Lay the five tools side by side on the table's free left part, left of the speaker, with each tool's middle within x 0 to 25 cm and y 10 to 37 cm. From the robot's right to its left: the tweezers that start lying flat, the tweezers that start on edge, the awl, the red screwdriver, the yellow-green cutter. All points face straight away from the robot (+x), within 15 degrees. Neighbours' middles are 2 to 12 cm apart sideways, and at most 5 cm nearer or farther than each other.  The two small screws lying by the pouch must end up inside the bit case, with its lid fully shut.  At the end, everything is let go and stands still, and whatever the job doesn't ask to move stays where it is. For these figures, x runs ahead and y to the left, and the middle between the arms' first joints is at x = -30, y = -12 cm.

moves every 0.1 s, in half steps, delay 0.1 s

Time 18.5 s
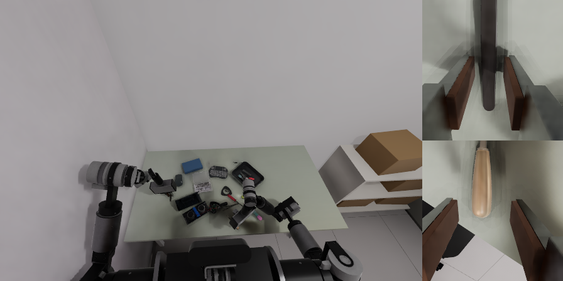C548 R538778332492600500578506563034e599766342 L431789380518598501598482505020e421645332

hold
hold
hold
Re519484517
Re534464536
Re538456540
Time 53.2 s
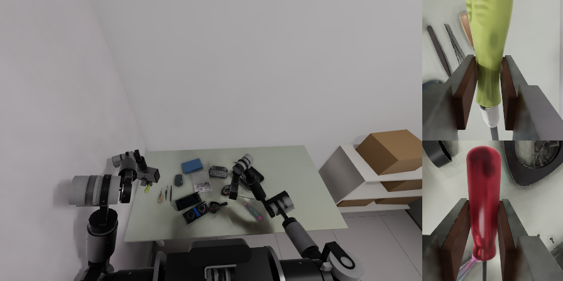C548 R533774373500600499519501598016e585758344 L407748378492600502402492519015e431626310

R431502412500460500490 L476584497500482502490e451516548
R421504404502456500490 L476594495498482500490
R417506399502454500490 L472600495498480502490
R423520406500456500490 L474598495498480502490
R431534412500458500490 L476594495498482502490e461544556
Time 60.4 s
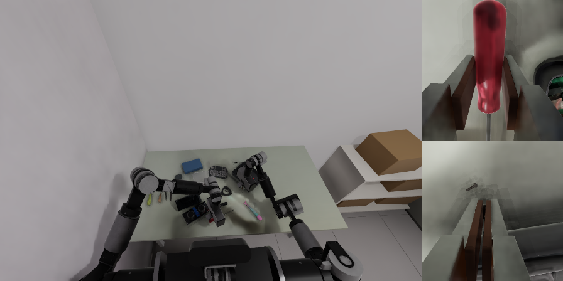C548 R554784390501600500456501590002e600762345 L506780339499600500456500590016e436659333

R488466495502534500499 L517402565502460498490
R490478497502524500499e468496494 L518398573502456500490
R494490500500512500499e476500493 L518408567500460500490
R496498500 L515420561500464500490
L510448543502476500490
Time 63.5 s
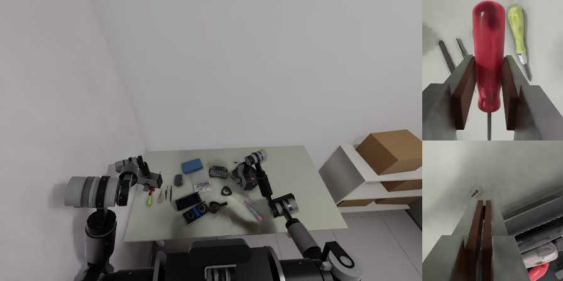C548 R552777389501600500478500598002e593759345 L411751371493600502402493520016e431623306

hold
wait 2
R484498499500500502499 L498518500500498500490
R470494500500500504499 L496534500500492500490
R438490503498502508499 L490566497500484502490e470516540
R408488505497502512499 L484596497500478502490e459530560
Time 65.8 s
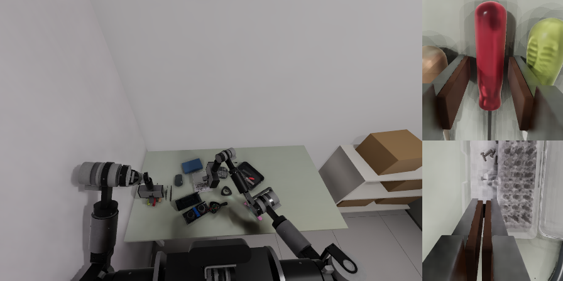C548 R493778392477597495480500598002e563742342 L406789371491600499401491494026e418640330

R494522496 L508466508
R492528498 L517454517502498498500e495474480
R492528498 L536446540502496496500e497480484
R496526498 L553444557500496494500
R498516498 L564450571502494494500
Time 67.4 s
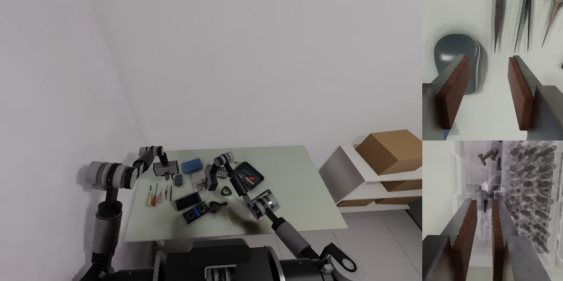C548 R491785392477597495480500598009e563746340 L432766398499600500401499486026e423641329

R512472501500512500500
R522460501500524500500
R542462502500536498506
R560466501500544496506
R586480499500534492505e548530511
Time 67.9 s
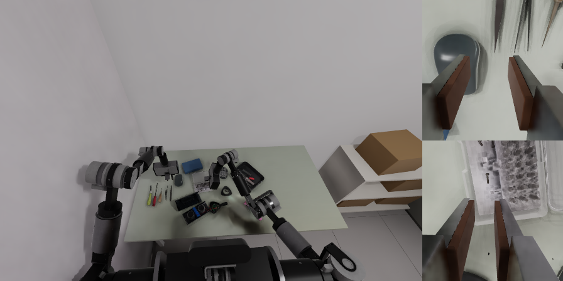C548 R498777392478597500502500600014e566748340 L432766398499600500401499486026e423641329

R604494497499524490500e561532517
R616502496499514488500
R623506492499506486500
R623510490497504484500
R621512490497504484500
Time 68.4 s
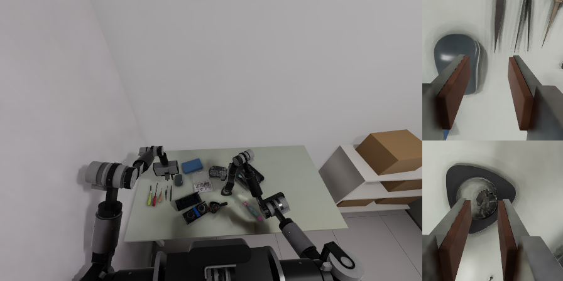C548 R528776390489599501518501598017e581756343 L432766398499600500401499486026e423641329

R607518490499504488500
R591524489499504490500
R559522491498502492500
R532518492498502494500
R514508495
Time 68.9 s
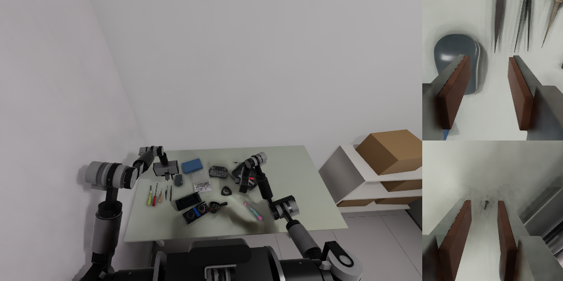C548 R551781387500600500521500598017e594762343 L432766398499600500401499486026e423641329

R504502500
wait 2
R500504500
R500508500
R500520498
R500530498
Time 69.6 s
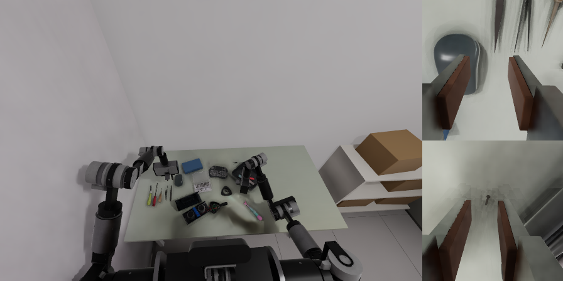C548 R552783387501600499521501598017e595764342 L432766398499600500401499486026e423641329

R500528500
R502526502
R502520500
R502514500e493512488
R502508500e491508489
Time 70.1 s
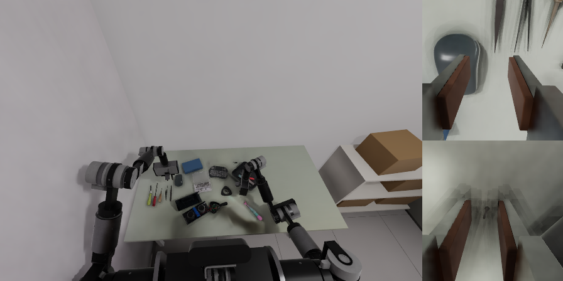C548 R553789387501600499521500598017e596767340 L432766398499600500401499486026e423641329

hold
R500500500500500500483
R500500500502500500483
hold
hold
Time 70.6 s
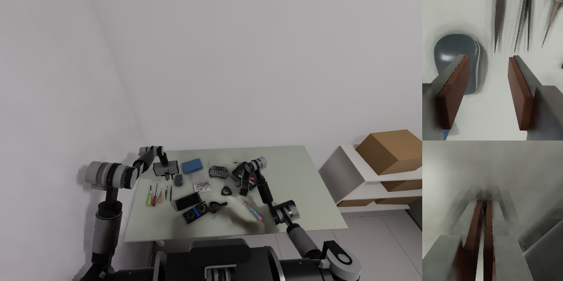C548 R553790387501600500521500598003e595768339 L432766398499600500401499486026e423641329

hold
R498494500
R496488498
R492472496500490500498
R488460493500480500498
R486454495500468500498
R486452495500458500498
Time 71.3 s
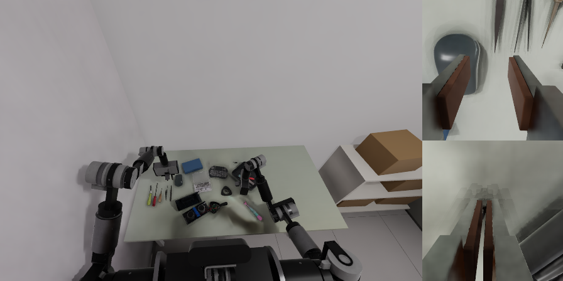C548 R551784385501600499510501599003e594765341 L432766398499600500401499486026e423641329

R490466497502466500498
R492478498502474500498
R496490498500486500498
Re492502496
Re492504496
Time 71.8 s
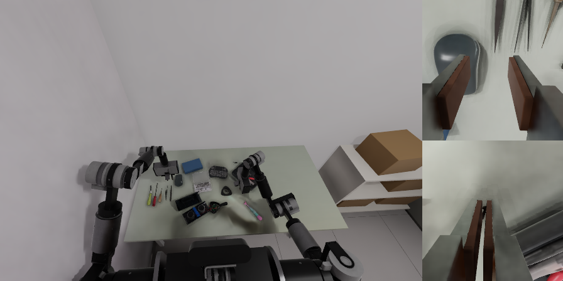C548 R549777385501600500486500599003e594760345 L432766398499600500401499486026e423641329

hold
hold
hold
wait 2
R482500503500500502498
R462500506500500506498
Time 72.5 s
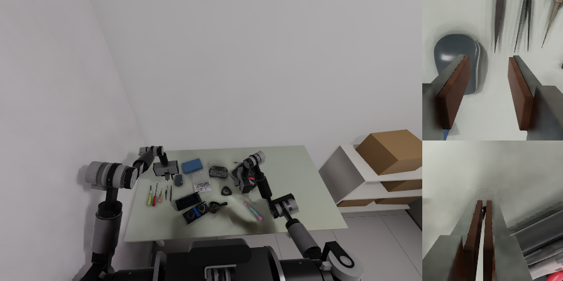C548 R548777385501600500486500599003e592760344 L432766398499600500401499486026e423641329

R423498512497498510498
R393500516497496514498
R379498516497496514498
R373498515497496514498
R373502515497496516498
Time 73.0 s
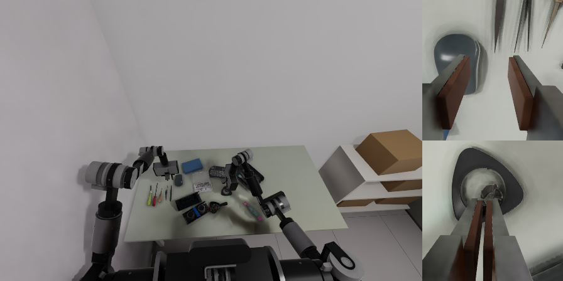C548 R523777389489599498483500599002e579754344 L432766398499600500401499486026e423641329

R375506513497496516498
R391516508497496512498
R414528503497496510498e470472498
R450530501498498506498e490490499
R484530501
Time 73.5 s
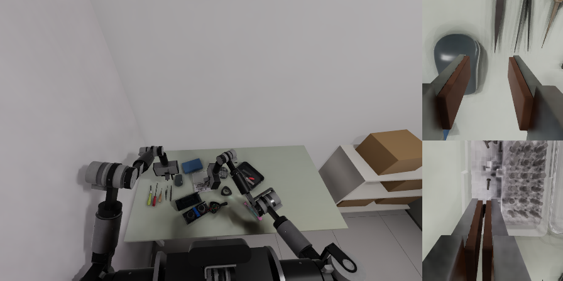C548 R495782392477597495480500598002e566745342 L432766398499600500401499486026e423641329

R494520500
R500510498
R500506500500500500514
R500504500500500500508
hold
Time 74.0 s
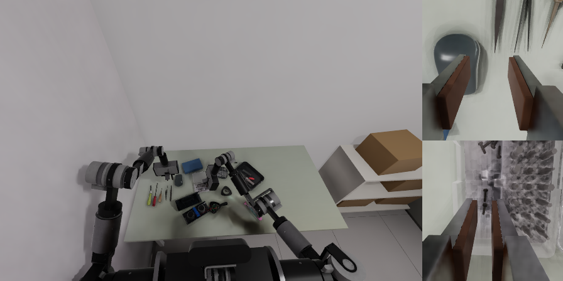C548 R493785392477597495481500598010e565746342 L432766398499600500401499486026e423641329

hold
hold
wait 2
R502492500 L510502507
R504486500 L521502513500500498500
R518470501 L545506526500498494493e493522518
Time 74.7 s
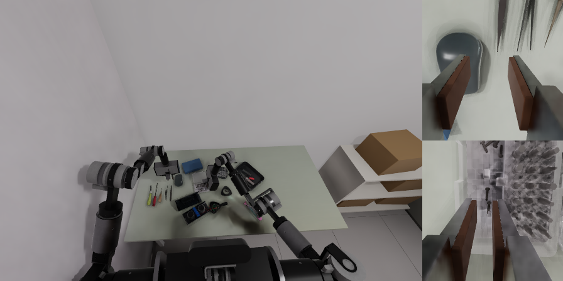C548 R493785392477597495480501598010e566746342 L433766399499600500401499486026e424643330

R532454502 L566508540500498492493e497536526
R556450499 L580510546500498492491
R578448494502500496500 L593510553502496492492
R595458489502500492500 L593512555502496492492
R609464484503500490500 L597512555500496492494e514584537
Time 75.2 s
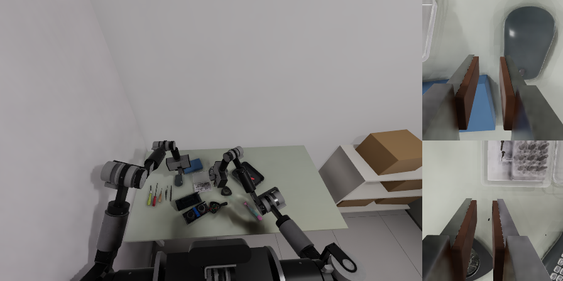C548 R508772390480598495480500598010e573747345 L454767411507600502402507482012e427655336

R613470480503500490507 L586512549500498492500e506584534
R611472478503500490507 L572512542502498492500
R599478479503500490505 L551508529502498494493
R587480483503500490500 L529508516500498498493
R561486487502500494500 L514502509
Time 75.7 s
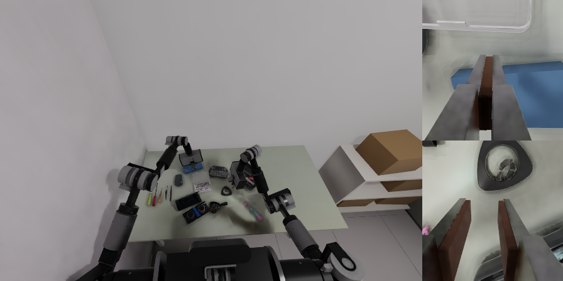C548 R537765384490599497479501598018e587752348 L473769422513599503403513480000e431674343

R536492494 L504502502e486508507
R516496497 Le484502507
R504498500
hold
hold
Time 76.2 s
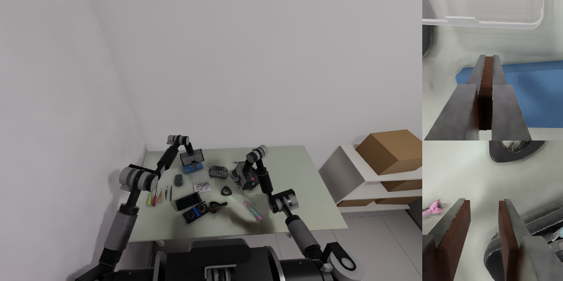C548 R544763383491600498479500598018e591752349 L474769423513599503403513480000e430678344

hold
hold
L500510498
L500520498
L500538496
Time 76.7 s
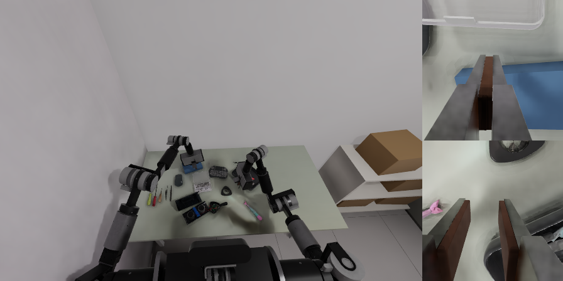C548 R544763383491600498479500598018e591752349 L474771423513599503403513480000e430678344

L500554494
L500552494
L500546496e485526509
L500532498e481520509
L500518498
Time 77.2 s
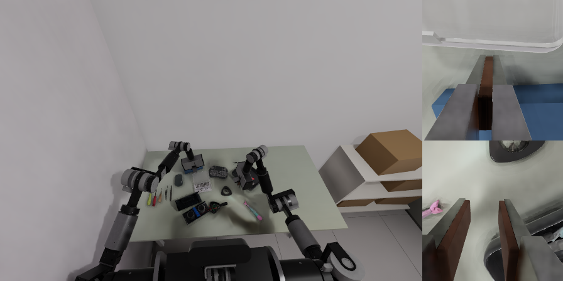C548 R544763383491600498479500598018e591752349 L474783422513599503403513480000e429683346

L500504498
L500496496
L502486494
L503478490
L503476488e484470497
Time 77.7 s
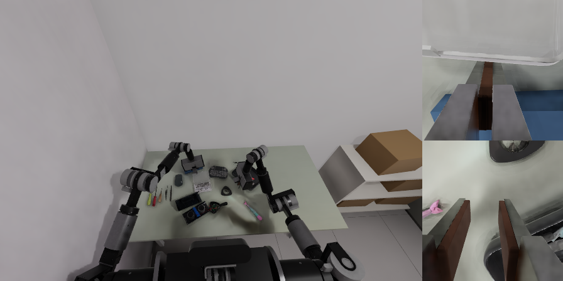C548 R544763383491600498479500598018e591752349 L474782420513599503403513480000e428681346

L503474486e482470499
L503474482
L505472478
L505472472
L506474466
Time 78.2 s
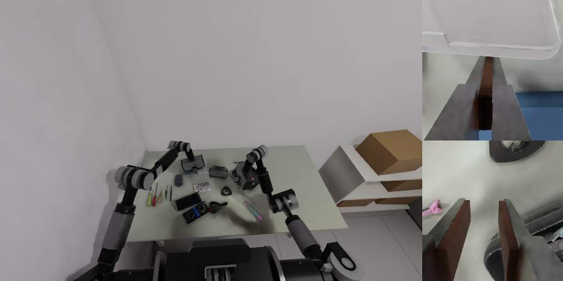C548 R544763383491600498479500598018e591752349 L475776415513599503403513480000e426672344

L508478462
L510484458e485458487
L508494454500500502500e487466489
L509500452
L508510456500502504500
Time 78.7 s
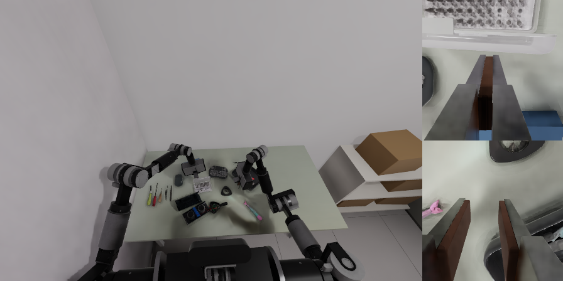C548 R544763383491600498479500598018e591752349 L477772404512599503403512479000e424660340

L508518458498502506500
L510526462
L508532468500500504500
L505534474
L505534480500500504500e495518510
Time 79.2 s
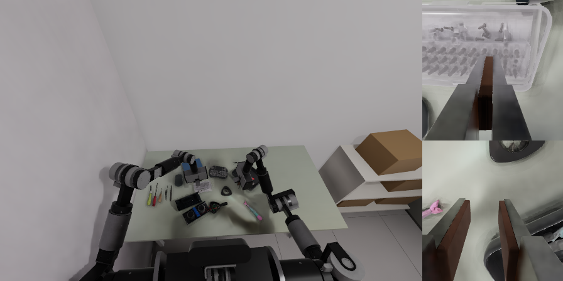C548 R544763383491600498479500598018e591752349 L480779394509600502402509480000e427658337

L501526488e489520513
L502516494
L502508498
L500504498
hold
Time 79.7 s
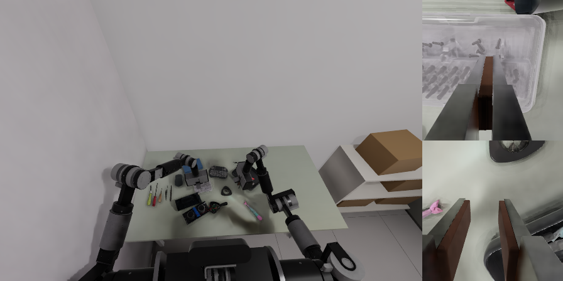C548 R544763383491600498479500598018e591752349 L480783392507600502402507480000e426660339

Le492510508
Le492510508
hold
hold
L500496498
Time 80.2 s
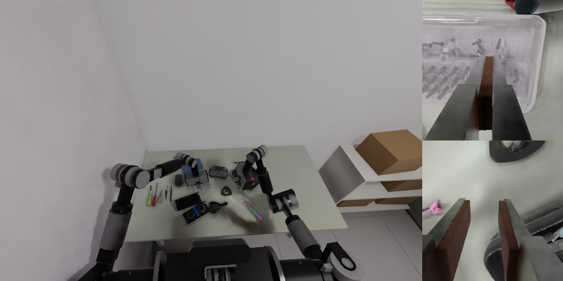C548 R544763383491600498479500598018e591752349 L480783392507600502402507480000e425660339

L500490498
L500474504498500500514
L502458508500500500507
L501444512502500500509
L499436516500500500509e482484497
L499440520500500500514e480490501
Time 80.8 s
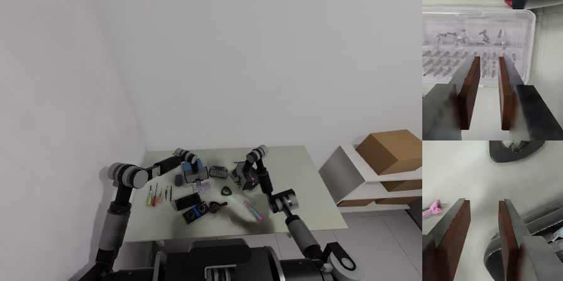C548 R544763383491600498479500598018e591752349 L480773393506600501402506480014e424657338

L501446518500500500510
L501464512500500500506
L502478508
L500490504
hold
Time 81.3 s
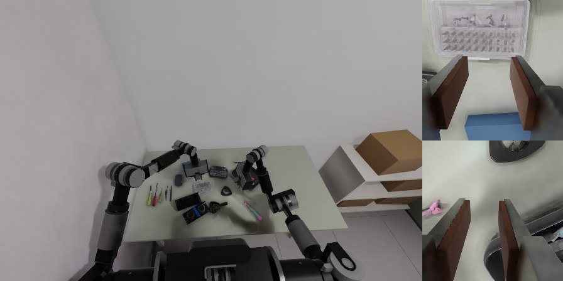C548 R544763383491600498479500598018e591752349 L480763396506600501402506480029e422655337

hold
hold
hold
hold
hold
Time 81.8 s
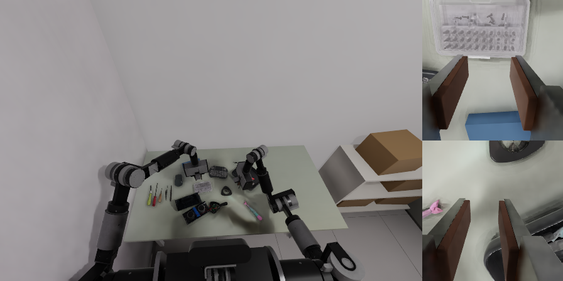C548 R544763383491600498479500598018e591752349 L480763397506600501402506480029e422655337

hold
hold
hold
hold
hold
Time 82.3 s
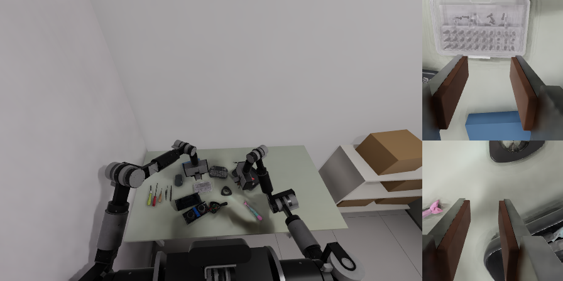C548 R544763383491600498479500598018e591752349 L480763397506600501402506480029e422655337

hold
hold
hold
hold
hold
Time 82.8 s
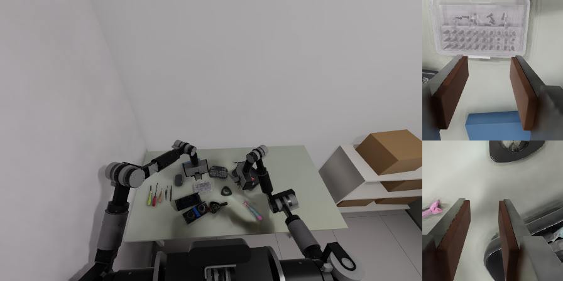C548 R544763383491600498479500598018e591752349 L480763397506600501402506480029e422655337

done
